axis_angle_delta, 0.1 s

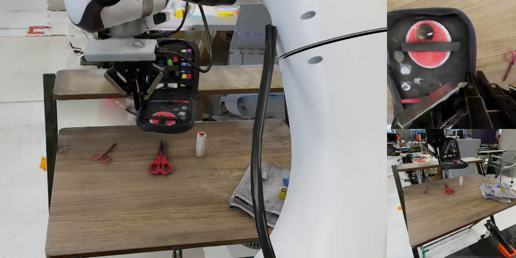R 655 211 182, -2 -15 -99, 23 96 -15, 10. Camera -254 204 704, 83 -10 -54, -9 -99 5

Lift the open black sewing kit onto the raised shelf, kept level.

position: 1.9 -0.3 1.1; rotation: 0.04 0.06 1.00 15.6; gripper: 0.0
